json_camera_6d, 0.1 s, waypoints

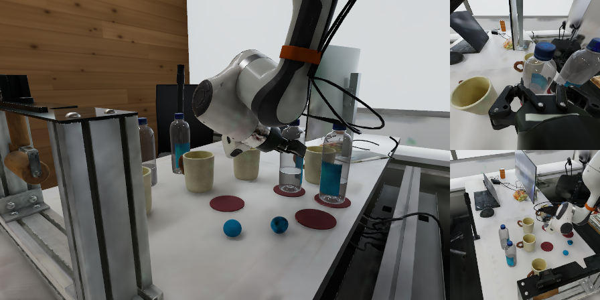R 186 4 721, 68 29 68, 66 19 -73, 66. Camera 303, 0 -97 -25
{"arm": {"position": [0.186, 0.004, 0.721], "rotation": [0.336, -0.940, 0.063, 0.657, 0.186, -0.731], "gripper": 0.066}}

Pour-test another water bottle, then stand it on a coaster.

{"arm": {"position": [0.186, 0.004, 0.721], "rotation": [0.341, -0.938, 0.067, 0.657, 0.186, -0.731], "gripper": 0.049}}
